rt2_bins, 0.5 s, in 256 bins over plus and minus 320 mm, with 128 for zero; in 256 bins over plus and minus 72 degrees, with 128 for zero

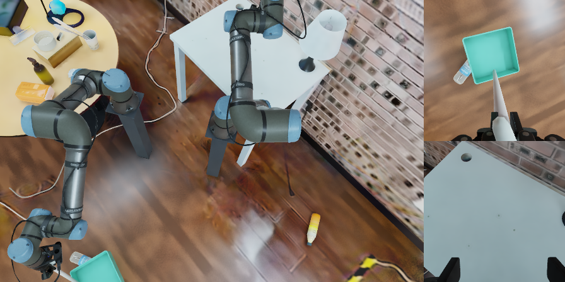R 376 -343 1201, 49 -1 -87, 0 -100 1, 88. L -855 295 759, -18 -5 -98, -83 -52 18, 15. Camera -715 -295 2200, 40 4 -92, 24 -97 6

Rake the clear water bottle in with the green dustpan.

0 128 128 128 128 128 128 0 121 157 128 125 131 67 254
